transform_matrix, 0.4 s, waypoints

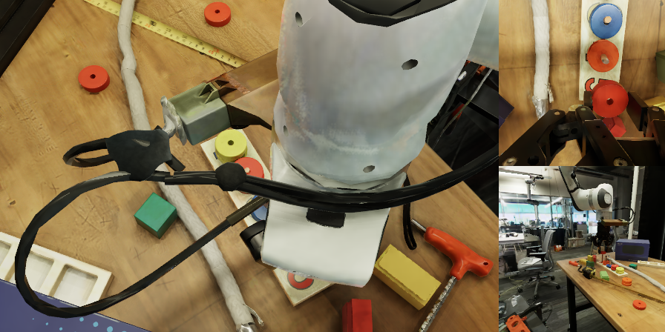R 606 142 84, -1 0 -100, -95 32 1, 35. Camera 777 203 560, -36 -29 -88, -66 75 2
matrix: -0.320 -0.947 -0.010 0.606 -0.947 0.320 -0.003 0.142 0.006 0.008 -1.000 0.084; gripper: 0.035

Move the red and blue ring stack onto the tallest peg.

matrix: -0.330 -0.944 -0.006 0.608 -0.944 0.330 -0.002 0.146 0.004 0.005 -1.000 0.083; gripper: 0.017
